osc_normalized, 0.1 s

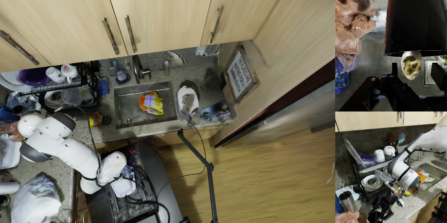R 451 499 334, 13 90 -42, -99 15 1, 53. Camera -156 -297 1464, 34 -15 -93, -40 -92 0

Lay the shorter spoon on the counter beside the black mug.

[0.000, -0.007, 0.013, 0.000, 0.000, 0.000, -0.20]
